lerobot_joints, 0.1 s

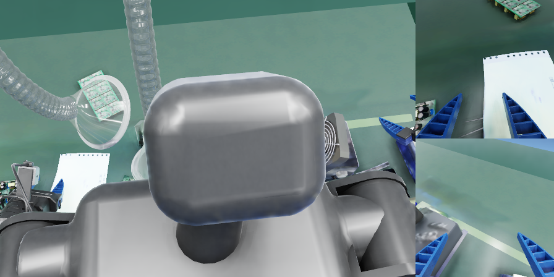R joints 10 -57 -17 -64 58 -60 -1, 347 -510 176, 73 40 -56, 48 -88 0, 102. L joints 11 3 39 -90 -118 -56 -13, 315 382 29, 75 -16 -64, -21 -98 0, 58. Camera -100 12 1124, 41 -5 -91, -11 -99 0
{"right_j1.pos": 9.9, "right_j2.pos": -56.6, "right_j3.pos": -17.2, "right_j4.pos": -63.6, "right_j5.pos": 57.7, "right_j6.pos": -60.5, "right_j7.pos": -1.4, "right_grip.pos": 100, "left_j1.pos": 10.9, "left_j2.pos": 3.2, "left_j3.pos": 38.8, "left_j4.pos": -90.4, "left_j5.pos": -117.8, "left_j6.pos": -55.5, "left_j7.pos": -13.0, "left_grip.pos": 57}

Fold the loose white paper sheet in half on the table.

{"right_j1.pos": 9.9, "right_j2.pos": -56.6, "right_j3.pos": -17.2, "right_j4.pos": -63.6, "right_j5.pos": 57.7, "right_j6.pos": -60.5, "right_j7.pos": -1.4, "right_grip.pos": 100, "left_j1.pos": 13.5, "left_j2.pos": 7.5, "left_j3.pos": 32.7, "left_j4.pos": -89.4, "left_j5.pos": -114.3, "left_j6.pos": -50.3, "left_j7.pos": -15.2, "left_grip.pos": 27}
